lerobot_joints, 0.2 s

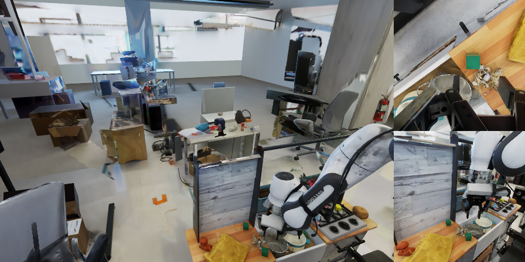R joints 2 36 13 -125 -21 158 67, 517 168 158, -1 1 -100, 56 83 0, 52. Camera 4 646 972, 89 -21 -41, -23 -97 0
{"j1.pos": 1.6, "j2.pos": 36.0, "j3.pos": 13.4, "j4.pos": -124.7, "j5.pos": -21.2, "j6.pos": 157.9, "j7.pos": 66.8, "grip.pos": 58}

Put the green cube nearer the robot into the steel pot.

{"j1.pos": 4.9, "j2.pos": 42.3, "j3.pos": 9.8, "j4.pos": -120.8, "j5.pos": -23.3, "j6.pos": 161.1, "j7.pos": 69.0, "grip.pos": 57}
